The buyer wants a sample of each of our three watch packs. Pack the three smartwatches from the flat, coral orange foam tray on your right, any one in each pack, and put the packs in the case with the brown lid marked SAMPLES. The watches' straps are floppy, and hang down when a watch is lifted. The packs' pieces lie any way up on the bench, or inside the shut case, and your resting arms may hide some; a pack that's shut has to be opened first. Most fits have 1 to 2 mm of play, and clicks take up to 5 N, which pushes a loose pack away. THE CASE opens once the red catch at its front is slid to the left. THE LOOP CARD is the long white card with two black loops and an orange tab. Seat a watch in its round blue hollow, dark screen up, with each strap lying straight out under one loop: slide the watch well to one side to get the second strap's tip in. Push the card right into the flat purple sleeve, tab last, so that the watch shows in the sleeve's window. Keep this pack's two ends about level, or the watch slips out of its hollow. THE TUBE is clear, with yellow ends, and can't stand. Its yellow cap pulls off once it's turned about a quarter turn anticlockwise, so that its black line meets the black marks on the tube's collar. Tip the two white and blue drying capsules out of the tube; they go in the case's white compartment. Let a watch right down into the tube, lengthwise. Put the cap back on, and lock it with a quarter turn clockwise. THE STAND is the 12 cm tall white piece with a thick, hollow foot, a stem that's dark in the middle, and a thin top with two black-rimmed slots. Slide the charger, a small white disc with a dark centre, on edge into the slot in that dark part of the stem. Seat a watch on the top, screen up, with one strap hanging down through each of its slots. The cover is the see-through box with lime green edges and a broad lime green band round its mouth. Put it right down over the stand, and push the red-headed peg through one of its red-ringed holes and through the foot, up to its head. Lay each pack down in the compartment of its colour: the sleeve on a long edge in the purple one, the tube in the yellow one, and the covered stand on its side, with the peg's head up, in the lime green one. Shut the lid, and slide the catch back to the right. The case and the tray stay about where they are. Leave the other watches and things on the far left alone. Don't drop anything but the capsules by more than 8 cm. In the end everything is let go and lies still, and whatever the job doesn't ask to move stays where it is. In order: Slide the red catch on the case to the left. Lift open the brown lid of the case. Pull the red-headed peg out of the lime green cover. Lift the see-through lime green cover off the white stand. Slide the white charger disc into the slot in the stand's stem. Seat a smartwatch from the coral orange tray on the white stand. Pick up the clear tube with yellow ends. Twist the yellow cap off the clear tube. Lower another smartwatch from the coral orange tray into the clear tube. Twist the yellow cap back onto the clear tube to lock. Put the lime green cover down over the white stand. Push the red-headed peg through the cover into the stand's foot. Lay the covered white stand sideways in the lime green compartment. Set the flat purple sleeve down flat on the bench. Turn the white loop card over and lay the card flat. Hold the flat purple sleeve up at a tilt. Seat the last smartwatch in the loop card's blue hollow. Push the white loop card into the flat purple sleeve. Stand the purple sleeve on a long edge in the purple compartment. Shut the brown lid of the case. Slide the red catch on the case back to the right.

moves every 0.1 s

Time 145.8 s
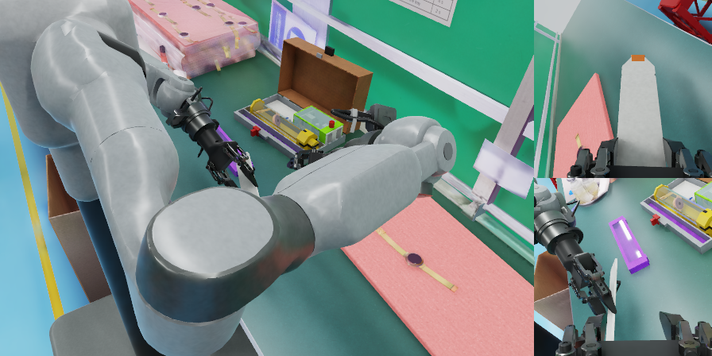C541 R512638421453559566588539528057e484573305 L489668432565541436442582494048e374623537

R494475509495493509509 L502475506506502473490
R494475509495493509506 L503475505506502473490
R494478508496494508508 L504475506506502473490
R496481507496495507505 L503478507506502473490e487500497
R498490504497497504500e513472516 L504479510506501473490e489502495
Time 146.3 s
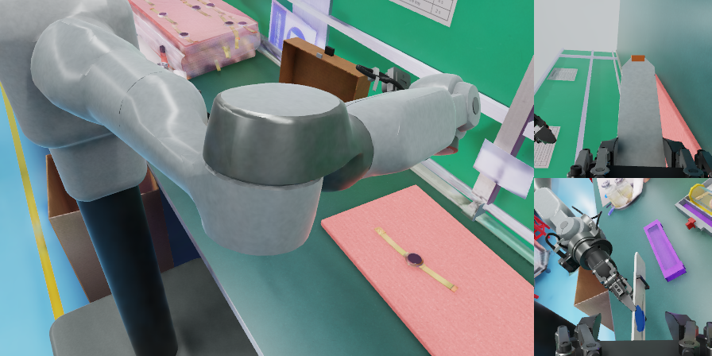C541 R509627425439554558578552533067e496555314 L491655436577512437490599507048e367621538

R500498501e506480509 L505480511506501474490
R501502499 L506479511507501473490
L507479511507500473490
L508478510507500473490
Re500489503 L508478511507501472490
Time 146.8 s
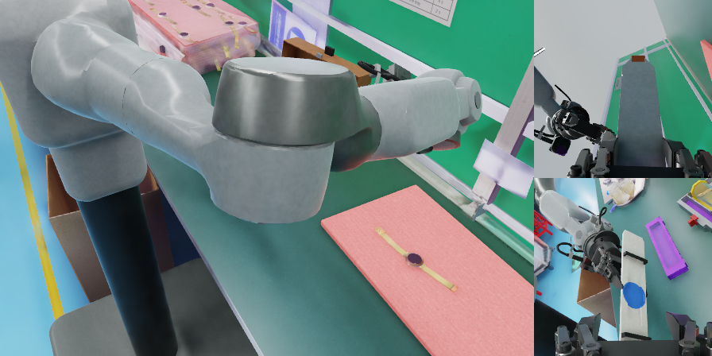C541 R509627425438555557578553533067e498550317 L492643440574482435539590519048e368623536

Re500487504 L508478511507501472490
L509479512507501473490e512513491
L508479511506501475490e513513491
L508481511505500476490
Re500487504 L506486508505500481490
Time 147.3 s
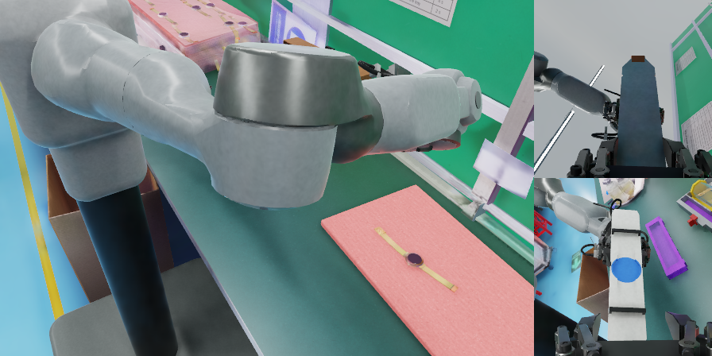C541 R509627425439555557578553533067e498548318 L494632445558459430575561527048e374628533

Re500485505 L506489507504500486490
L504493504502500493490
L503496501
L501498500
L501498500
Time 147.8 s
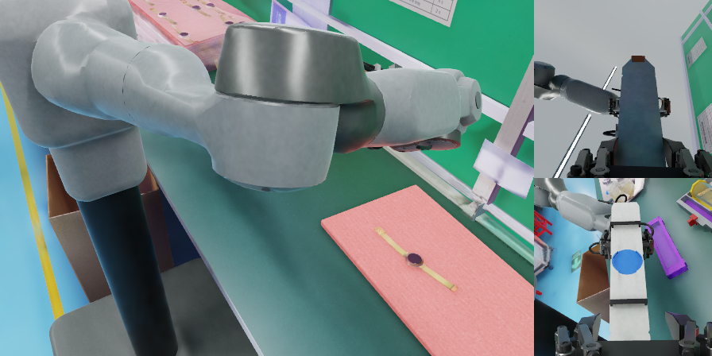C541 R509627425439555556578553533067e498545319 L495631446554456428580553528048e377629533

L501498500
L501498500
L501498500
hold
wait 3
R493505506
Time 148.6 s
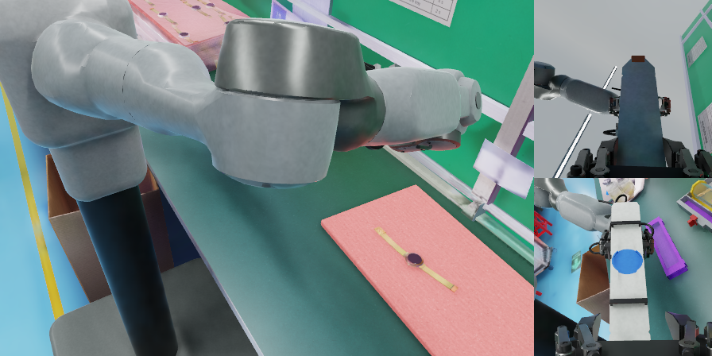C541 R509627426439555557578553533067e499544319 L496630446554456428580553528048e377629533

R486511512500500499500
R479514514
R478514514500499500500
R481513512
R483512510e506495508
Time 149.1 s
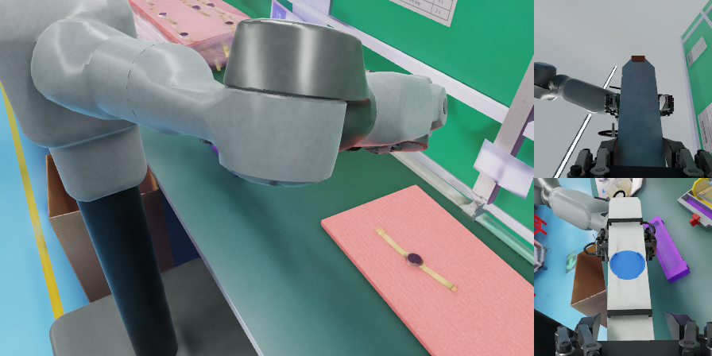C541 R502633432440556557579551533067e500545320 L496630446554456428580553528048e377629533

R490507506499499500465e505495507
R494504500499499500465
R498501500500499500475
R498501500500499500487
R498501500500500500487
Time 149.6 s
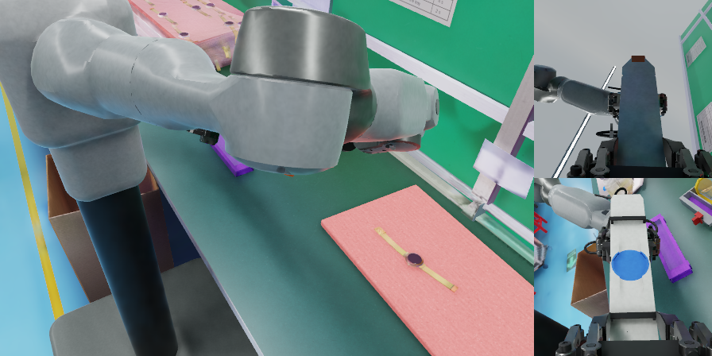C541 R500634433440556556579552533047e501544322 L496630446555456429580553529048e377629533

R498500500500500500487
R498500500
R499501500
hold
hold
L500499499499500499520
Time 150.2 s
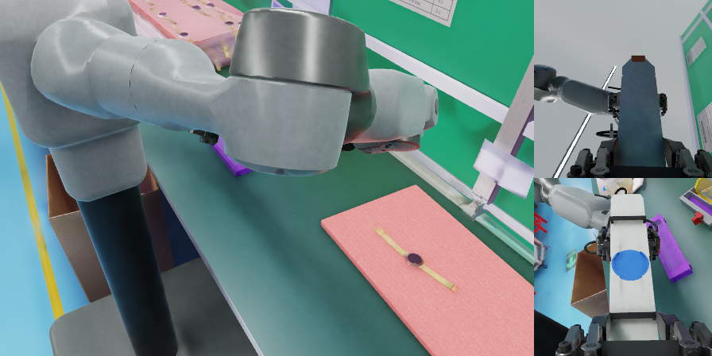C541 R500634433440557556579551533047e501544322 L496630446554456429580553528049e377629533

L500499499499500499520
L500501500500499500517
L501504502501499501505
L500503501
hold
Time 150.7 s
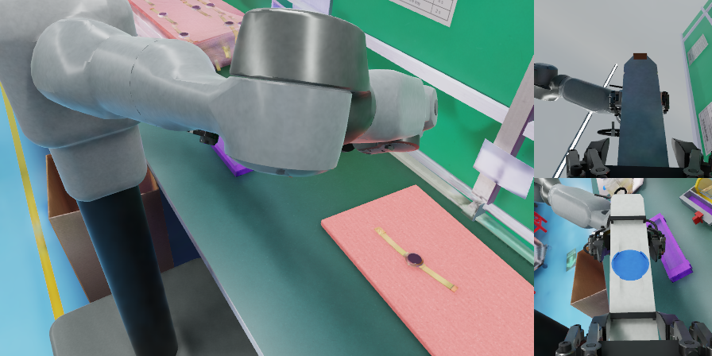C541 R500635433440557556579551533047e501544322 L496630446554455429580553528067e377629533

L494506509
L487511519
L482518531498499506500
L480521536495499511500
L482519535492498519500
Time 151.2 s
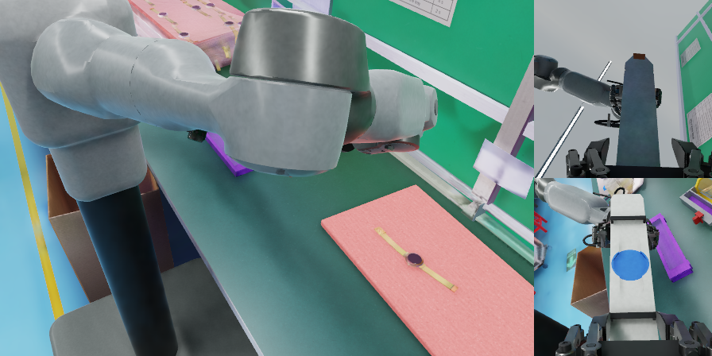C541 R500635433440557556579551533047e501544322 L488636458560458432574563526067e369623536

L486516532490498525500
Re501496503 L485512528488498527506
Re501495503 L486511526488498527506
L485511526488499526506
L486511526488499526500e476467509
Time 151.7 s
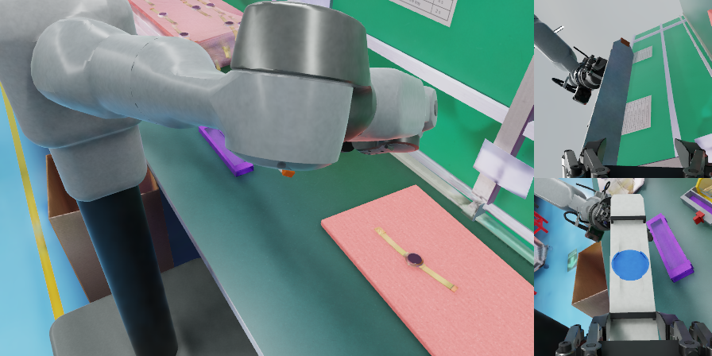C541 R500635433440556556579552533047e501543322 L482644474578478441534593510073e355607543

L486514527488498526500e478466508
L486513527488498526500
R502513501501498497490 L486516527488499527500
R504526502502497493490 L486516527489499526500
R505537501501497491490 L486518528489499526500
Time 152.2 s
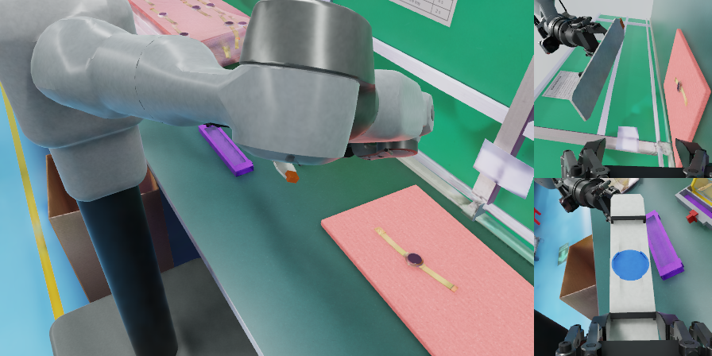C541 R502641434443560556582545536047e503543324 L475653489584505446486598488074e347590547

R504539501501497491490 L487519528489498526500
R502540501502496491490 L488521528489498526500
R502541501502496491490e511512508 L487521528489499526500
R503541501501496491490 L487522531489498526500
R503540502502496491490 L488523533489498526500
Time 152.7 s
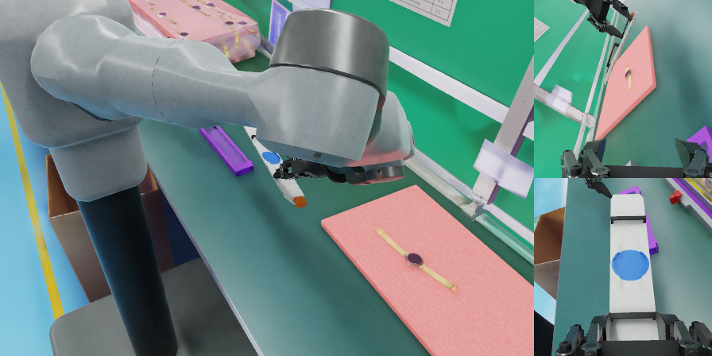C541 R506660436451567556586527543047e508547329 L468665502576532444443575466074e346580548

R503541502502496491490 L488524532489498526500
R503542501501496491490 L488523534490498525500
R503542501501496491490 L488523532489498525500
R503541501502496491490e511517512 L489523533489498526500
R502541500502496491490e511519511 L489524533489498526500e512527499
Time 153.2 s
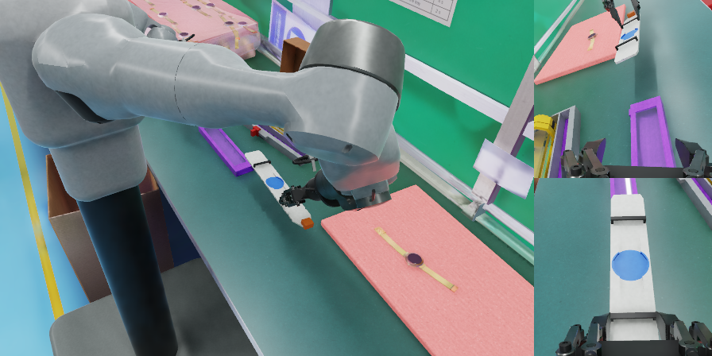C541 R509680437460573556586508550047e514553336 L461677517557552436418532453074e350585549

R502541501502497491490 L489524534489497526500e515531498
R498537503500497494490 L494524525491497522500
R495532505500498497490 L499524516493498518500
R493525508 L505518500496498509500
R492521507 L508514492
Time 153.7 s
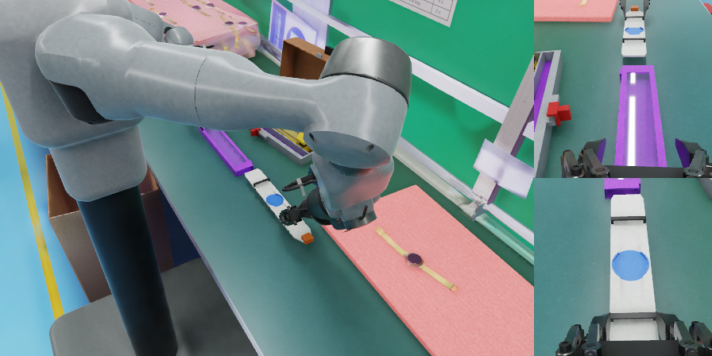C541 R509695440465575557585500552047e519559343 L459688524543558431415500448074e358597549

R494512505 L504507492
R497505501 L501502494
hold
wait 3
L503506494
L507511487
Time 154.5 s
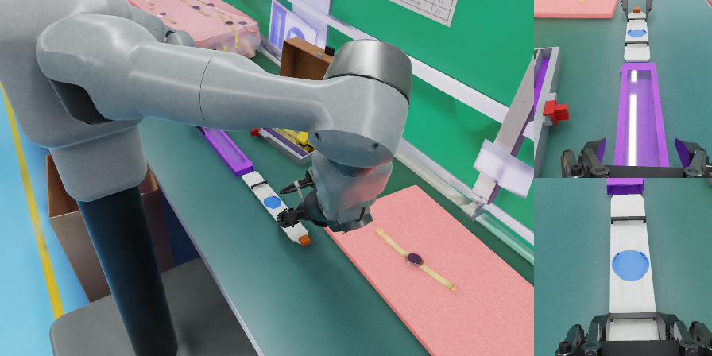C541 R508697441465575556585501553047e520561346 L461691521543558431415500447074e359599548

L509513482
L509512483
L508510486
L507509487
L504505492500501500467
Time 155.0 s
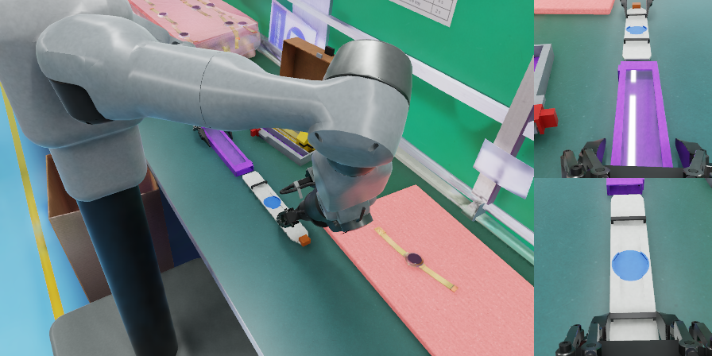C541 R508697441465575556585501553047e520561346 L464696514543558431415500448070e361604547

L502501496499501500467
L501499500500500500476
L501499501500500500486
L501499500500500499486
L501500500500500499486
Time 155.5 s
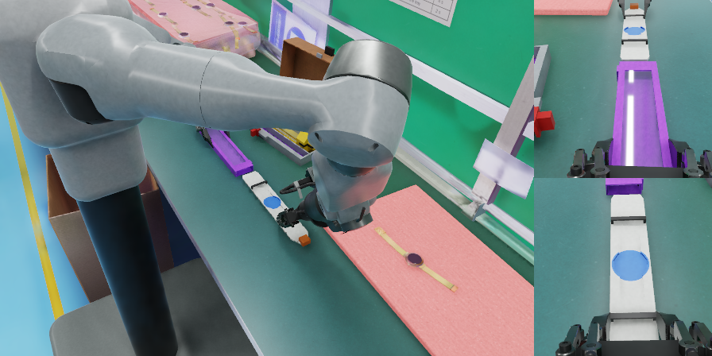C541 R508697441465575556585500553047e520561346 L465696513542558430414500448056e362604547

hold
hold
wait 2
R498500502
R497500503
R495500503
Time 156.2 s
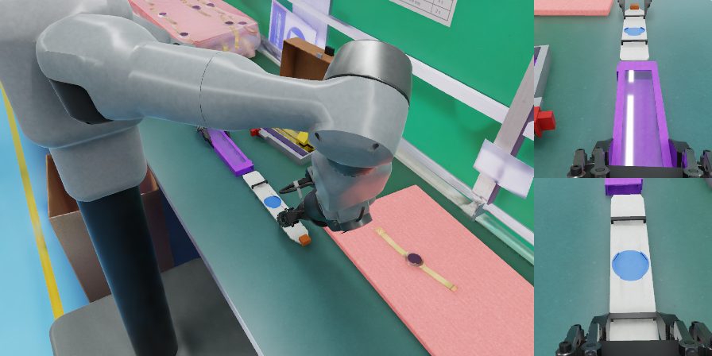C541 R508697441465575556585500552047e520561346 L465696514543558430414500448056e362604547

R494500504
R494500504
R494500504
R494500505
R494500505
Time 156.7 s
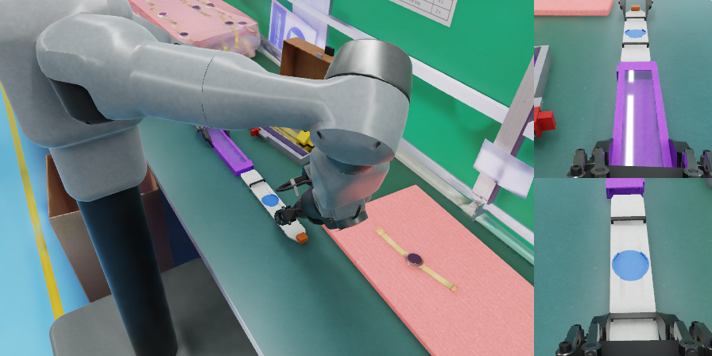C541 R507697443465575557585500552047e521561347 L465696514543558430414500448056e362604547

R494499505
R496499503
R496500504
R496500505
R495500505
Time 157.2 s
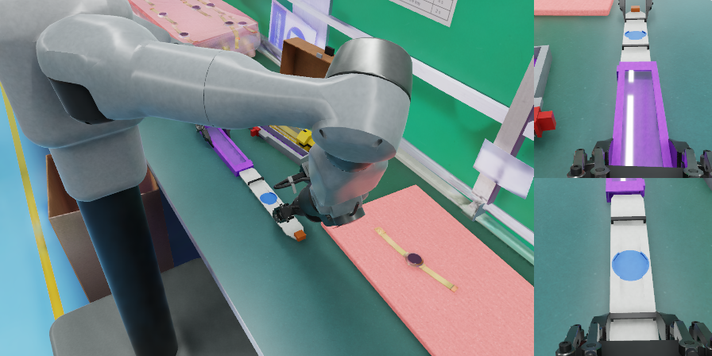C541 R506697445465575557585500552047e521561348 L465696514543558430414500448056e362604547

R495500504
R495500503
R495500504
R495501505
R496501504
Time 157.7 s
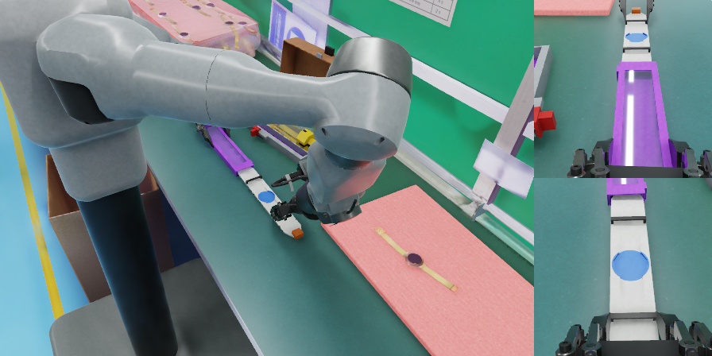C541 R504697446465575556585500552047e522562350 L465696514543558430415501448056e362604547

R496500504
R496500504
R496500505
R496500504
R496500504
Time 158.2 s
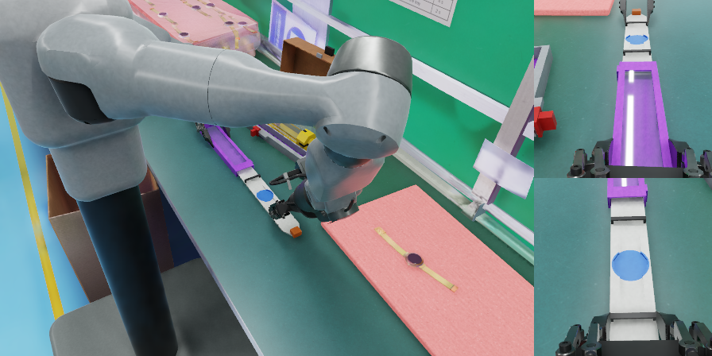C541 R503698448465575556585500552047e522562351 L465696514543558430415501448056e362604547

R496500505
R495500506
R496500505
R496500505
R496500505
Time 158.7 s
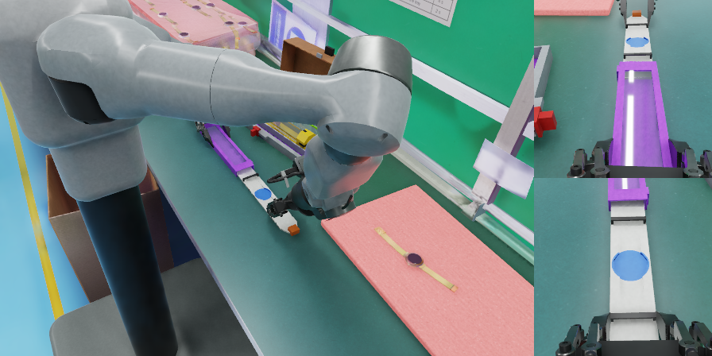C541 R502698450465575556585500553047e523563352 L465696514543558430415501448056e362604547

R496500505
R497500504
R498500502
hold
hold
hold
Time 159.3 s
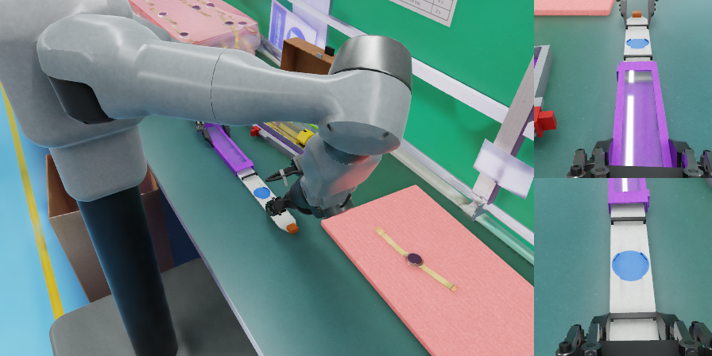C541 R501698451465575556585500553047e523563353 L465696514543558430415501448056e362604547

R499500501500500500518
R499500500500500500518
R502490495500499500515
R506480489
R522475482498500498500
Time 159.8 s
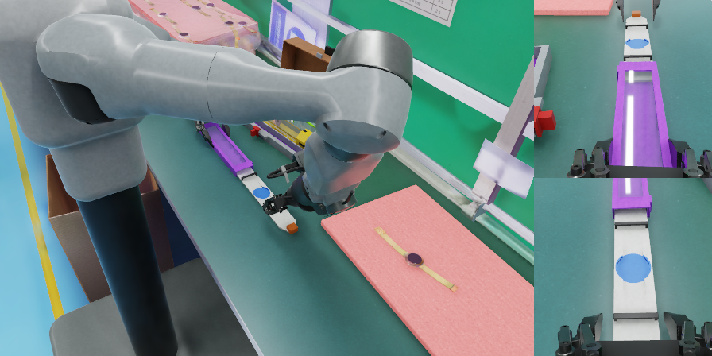C541 R502693448464575555584501554064e522560350 L465696514543558430415500448056e362604547

R533477477496499496500
R547482474494498494500
R557487471492498492500
R562489470491497492496e494488492
R561489470491497492500e496491495
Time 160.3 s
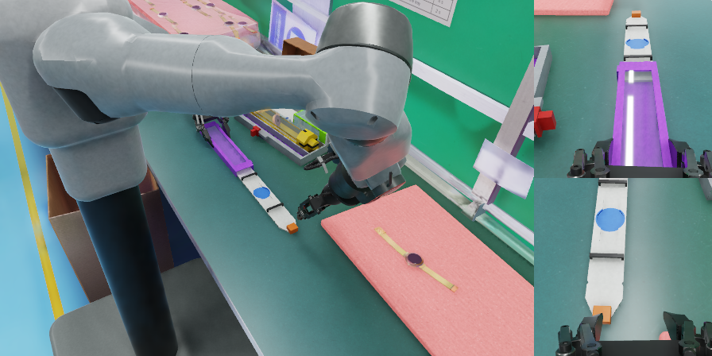C541 R524687434468585542581501559062e519551345 L465696514543558430414500448056e362604547

R562489472492498492495
R560489471491497492500
R560490470491496492500
R560489470491496492500
R560490469490497493495
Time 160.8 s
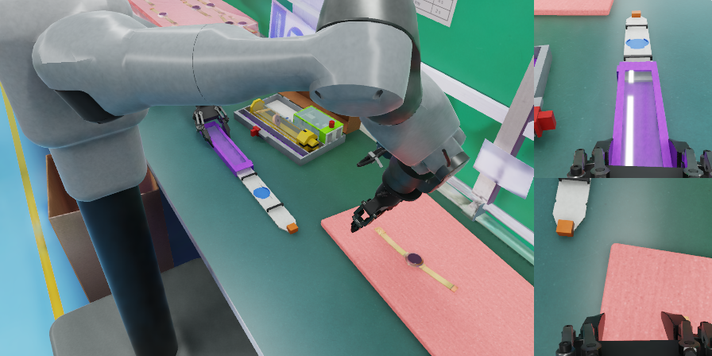C541 R552682420477594527577501564058e519547349 L465696514543558430415500448056e362604547

R559490470490497493495e505500512
R557491470491497492495e505503512
R553492472492497493500
R542501477492497495500
R532510483494498496500
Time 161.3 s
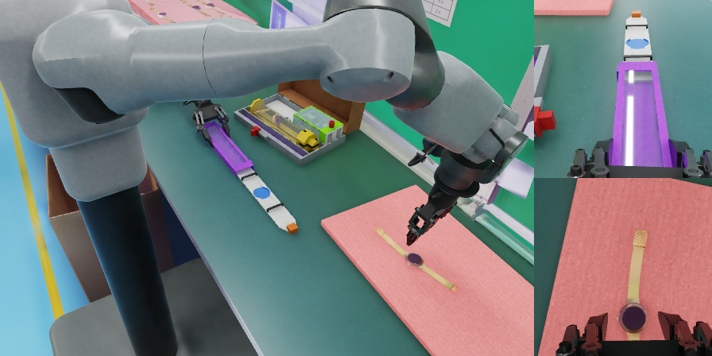C541 R577680407487598513574501568053e522548356 L465696514543558430415500448056e362604547

R514517491496499498500
R504519496
R499513499
R500505498
R502500499
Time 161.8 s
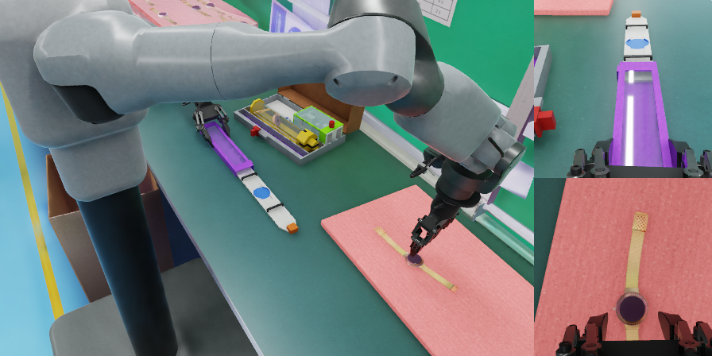C541 R579686406488599510573502568053e524551359 L465696514543558430415500448056e362604547

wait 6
R499508501
R499515501
R497519501
R497519501
R497517502
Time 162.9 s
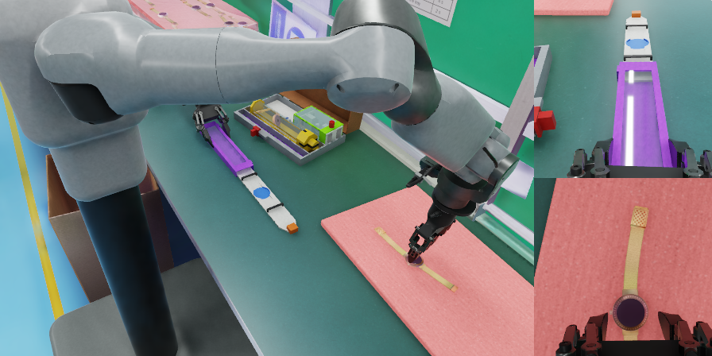C541 R579693406488599510573502568053e525555362 L465696514543558430415500448056e362604547

R498515501
R499509501500500501475
R499503500500500500475
R499500500500500500482
R499500500500500500491
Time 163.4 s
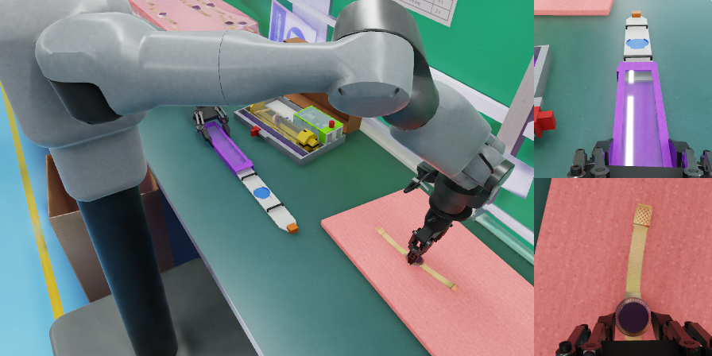C541 R578696407488599510573502568037e525557363 L465696514543558430415500448056e362604547

R499500499500500500491
R499500499500500500491
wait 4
R501488499
R501475500
R502461501
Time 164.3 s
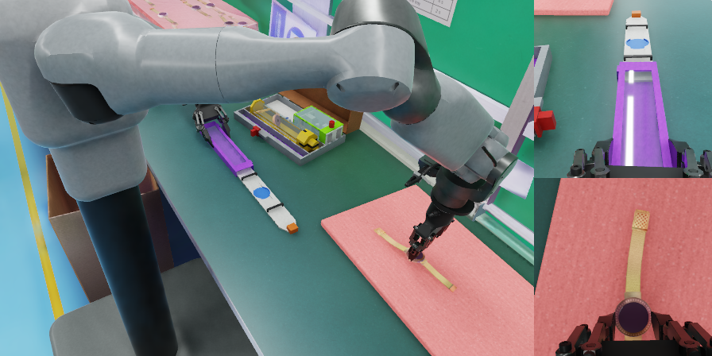C541 R578690406487599510573503568037e524553361 L465696514543558430415500448056e362604547

R502455502
R500451503502500500490
R498450505
R485458513505501503490
R473466522509501505490e487492472
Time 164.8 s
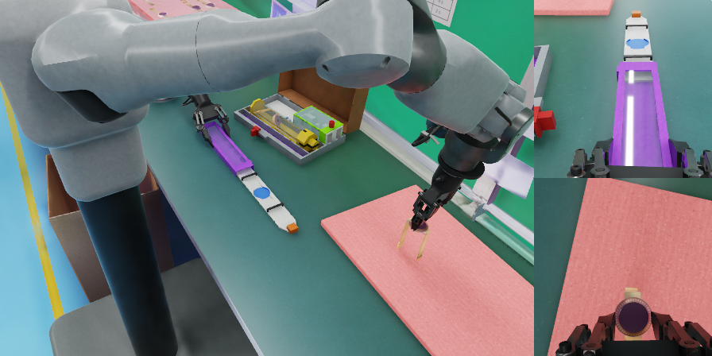C541 R573669409484598514573502568037e519543352 L465696514543558430415500448056e362604547

R463477526511501506490e488500470
R460484529512502507490
R457489530511502507490
R458492530511501507490
R456494530511501507490
